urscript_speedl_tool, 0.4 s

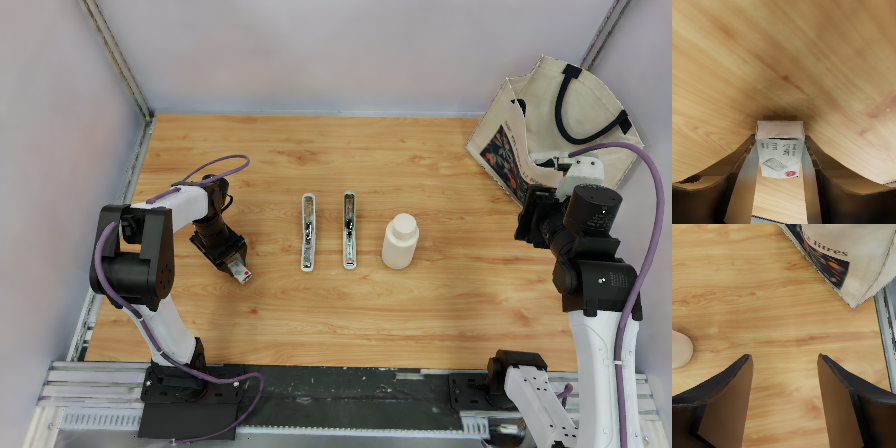R 350 681 412, 12 50 86, 99 -1 -13, 50. L -241 952 445, 0 100 -2, 70 1 71, 30. Camera 970, -1 86 50, 100 1 0

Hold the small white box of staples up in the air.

speedl(in_tool([0.002, -0.126, -0.013, 0.24, 0.45, -0.47]), a=5) # right
rq_move(116) # right
speedl(in_tool([-0.007, 0.048, -0.114, -0.01, 0.00, -0.57]), a=5) # left
rq_move(178) # left
